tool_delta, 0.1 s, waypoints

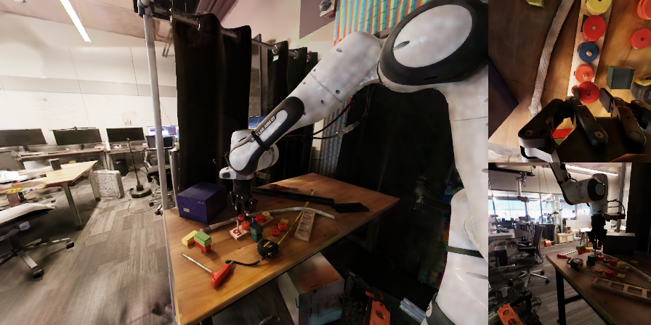R -17 375 599, -2 100 0, 70 1 -72, 36. Camera 457, -1 24 97, 100 3 0

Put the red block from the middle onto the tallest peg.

R478496499498501503464
